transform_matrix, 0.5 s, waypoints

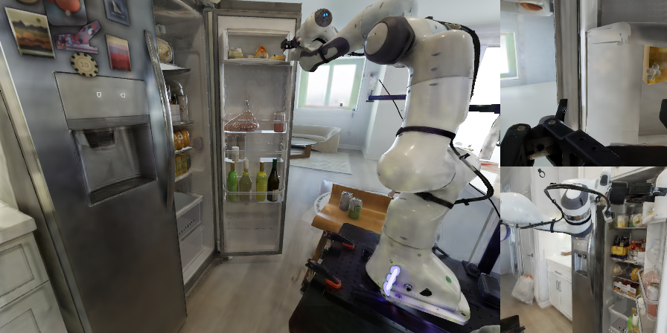R 625 -497 1527, 69 -71 -12, 72 69 1, 88. Camera 80 633 1254, 55 -78 -30, -81 -58 2
matrix: -0.074 0.721 0.689 0.625 0.093 0.693 -0.715 -0.497 -0.993 0.011 -0.118 1.527; gripper: 0.088

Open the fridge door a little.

matrix: -0.095 0.727 0.680 0.627 0.109 0.687 -0.718 -0.499 -0.989 0.006 -0.144 1.525; gripper: 0.048
